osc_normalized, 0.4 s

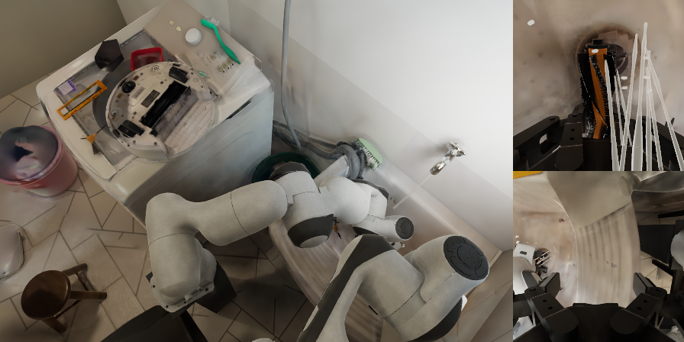R 327 -205 494, -2 -1 -100, -100 -3 2, 85. L 607 -68 29, 11 25 -96, -97 22 -5, 25. Camera 28 -81 1300, 30 35 -89, 76 -65 0

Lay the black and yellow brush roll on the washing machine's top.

[0.000, 0.000, 0.000, 0.000, 0.000, 0.000, -1.00, -0.096, -0.120, 0.516, -0.004, -0.004, -0.001, 1.00]
